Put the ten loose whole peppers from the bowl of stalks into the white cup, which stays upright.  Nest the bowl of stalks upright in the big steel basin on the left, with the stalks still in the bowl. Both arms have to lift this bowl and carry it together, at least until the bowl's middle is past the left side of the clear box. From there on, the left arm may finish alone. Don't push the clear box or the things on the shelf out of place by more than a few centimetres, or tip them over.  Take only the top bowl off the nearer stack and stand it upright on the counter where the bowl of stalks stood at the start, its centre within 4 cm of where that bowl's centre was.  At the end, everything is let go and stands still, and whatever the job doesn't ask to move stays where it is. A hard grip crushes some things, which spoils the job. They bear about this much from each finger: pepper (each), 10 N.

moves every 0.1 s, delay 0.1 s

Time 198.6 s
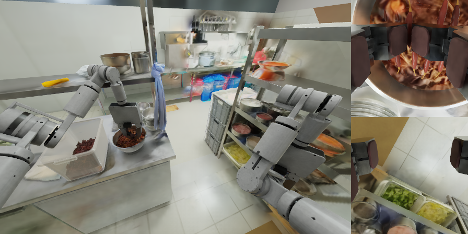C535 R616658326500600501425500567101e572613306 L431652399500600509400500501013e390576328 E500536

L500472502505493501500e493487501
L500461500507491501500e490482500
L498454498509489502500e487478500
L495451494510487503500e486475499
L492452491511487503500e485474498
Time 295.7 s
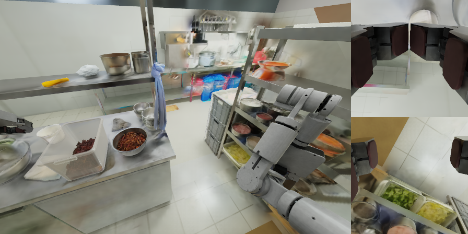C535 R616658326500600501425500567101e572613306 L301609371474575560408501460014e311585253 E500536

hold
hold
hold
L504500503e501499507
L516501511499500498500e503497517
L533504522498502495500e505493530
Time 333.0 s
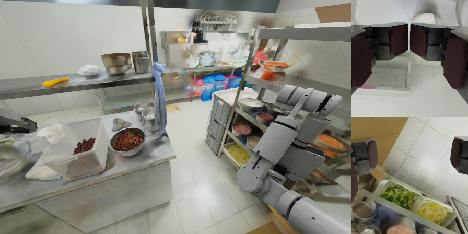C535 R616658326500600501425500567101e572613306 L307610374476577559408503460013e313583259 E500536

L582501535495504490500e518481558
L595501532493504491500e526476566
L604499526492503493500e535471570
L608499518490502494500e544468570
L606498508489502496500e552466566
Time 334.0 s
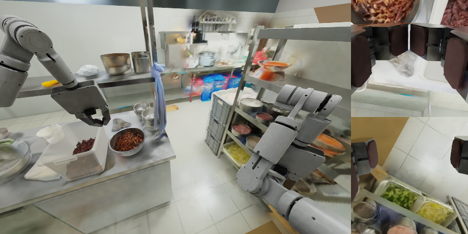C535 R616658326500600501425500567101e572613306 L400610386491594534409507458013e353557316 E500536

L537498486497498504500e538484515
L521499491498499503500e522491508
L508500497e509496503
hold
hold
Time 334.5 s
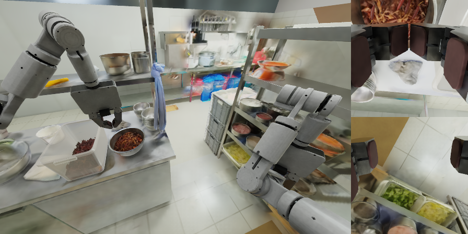C535 R616658326500600501425500567101e572613306 L414610381485594530410500456013e368551323 E500536

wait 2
L501502501499501500500e500502500
L503508504498504499500e501507502
L506517508496507499500e503515503
L507526511494510499500e506521505
L508534513493512498500e507526505
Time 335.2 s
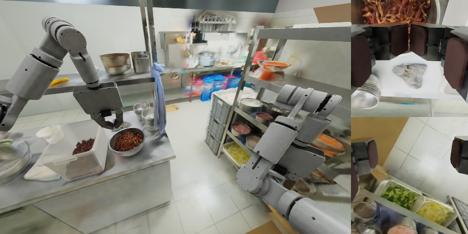C535 R616658326500600501425500567101e572613306 L415614383488596526407499463013e369554323 E500536

L508540513492514498500e507530504
L506545511491514498500e509531504
L504548508491514498500e509532503
L502549505492514498500e508532501
L501547502492512498500e508529500
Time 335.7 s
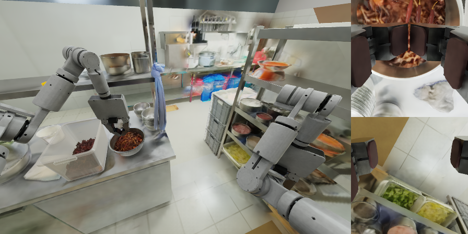C535 R616658326500600501425500567101e572613306 L418636389497599514401498490013e373569325 E500536

L500542500493510499500e507524500
L499533498495508499500e505518499
L499520498497504499500e503512499
L500508499e502504500
hold
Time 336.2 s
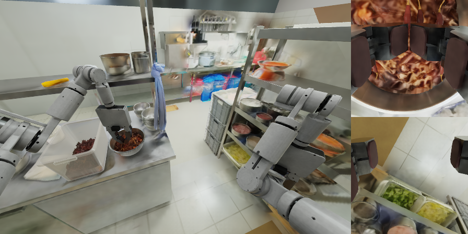C535 R616658326500600501425500567101e572613306 L417652389500600505400500504013e375579325 E500536

hold
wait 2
L501502498500500500517
L503505497500500500517
L503506496500500500505
L503505496
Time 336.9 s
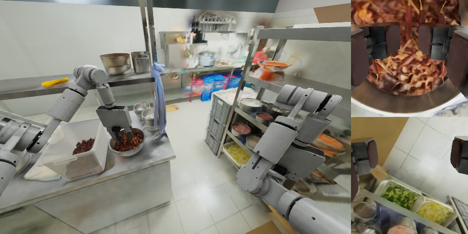C535 R616658326500600501425500567101e572613306 L418653389500600506400500504031e375580325 E500536

L502504497
L501504498500500500505
L501505499
L501505499
L501504499500500500506
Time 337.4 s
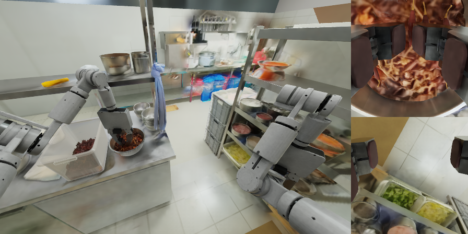C535 R616658326500600501425500567101e572613306 L419656388500600506400500504025e375582324 E500536

L500503499
L500503499
L500504500500500500505
L500504500
L500503500
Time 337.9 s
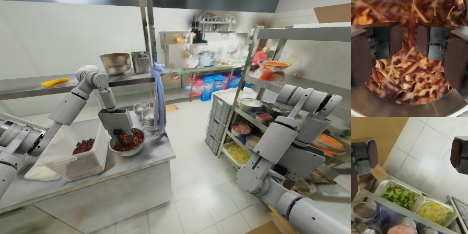C535 R616658326500600501425500567101e572613306 L419657387500600506400500504026e375583324 E500536

L500502500500500500506
L500502500
L501502500
L501502500
L502502500
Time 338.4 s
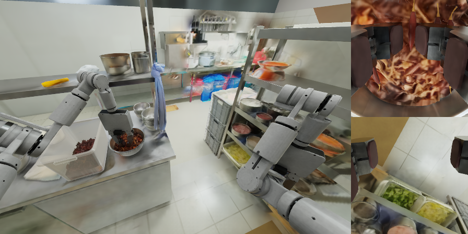C535 R616658326500600501425500567101e572613306 L419658387500600506400500504027e375584324 E500536

L502501500
L502501499
L502501500
L502500500
L503500500
hold
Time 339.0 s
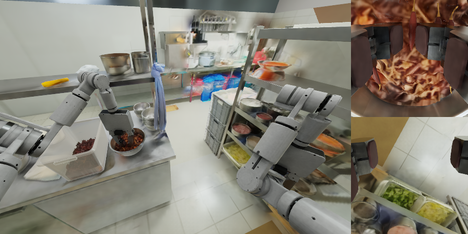C535 R616658326500600501425500567101e572613306 L421658387500600506400500504028e375584324 E500536

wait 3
L500501500
L500503500
L503502500
L506501501
L506501501
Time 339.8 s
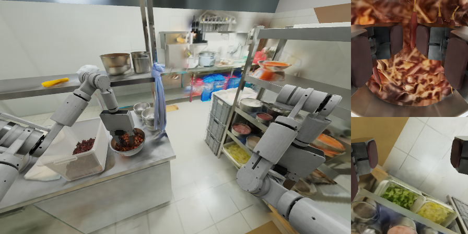C535 R616658326500600501425500566101e572613306 L422658388500600506400500504028e376584324 E500536

L506501501
L506500501
L506500501
L505501500
L505501500
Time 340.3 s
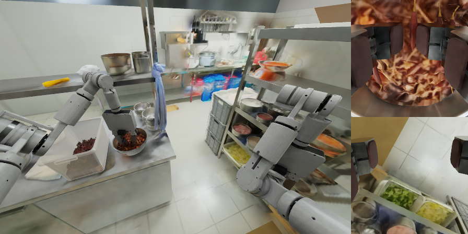C535 R616658326500600501425500567101e572613306 L425658388500600506400500504028e379583325 E500536

L504500501
L504500501
L504501500
L503501500
L503500501
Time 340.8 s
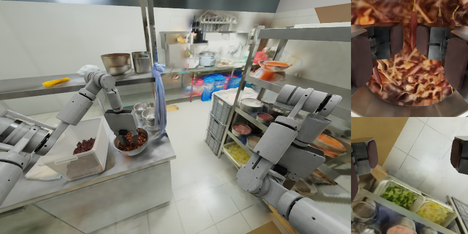C535 R616658326500600501425500567101e572613306 L427658389500600506400500504028e380583325 E500536

L503500501
L502501500
L502501500
L502501500
L503500500
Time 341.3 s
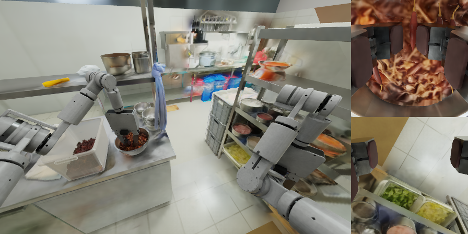C535 R616658326500600501425500567101e572613306 L428658389500600506400500504028e381583326 E500536

L502500501
L501499500
L500496500
L500497500
hold
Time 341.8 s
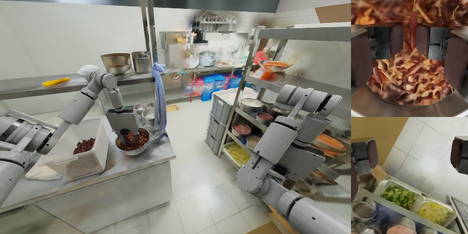C535 R616658326500600501425500567101e572613306 L429658389500600506400500504028e382583326 E500536

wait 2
L499502499
L498502497
L498503498500500500494
L499504499500500500494
L500505500499500500495
L500505500499500500494
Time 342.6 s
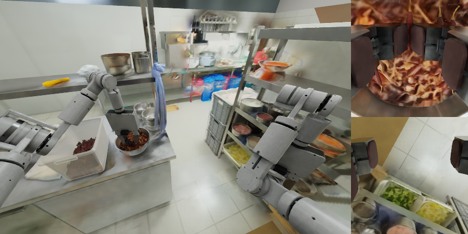C535 R616658326500600501425500567101e572613306 L429659388501600506400501504017e381583326 E500536

L500505500
L500503500
hold
L500501499500500500506
L500499499
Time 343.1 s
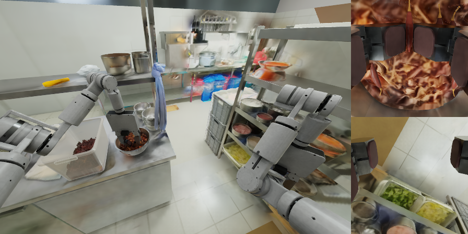C535 R616658326500600501425500567101e572613306 L429660388501600505400501504012e381584326 E500536

L499498500
L499498500
L500497500
L500497500
L500497500
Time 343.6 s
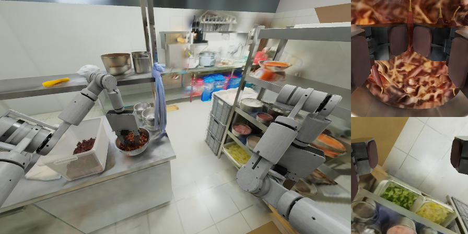C535 R616658326500600501425500567101e572613306 L429659388501600505400501504013e382583326 E500536

L500493500
L500490500
L500489505
L500490509
L501490510
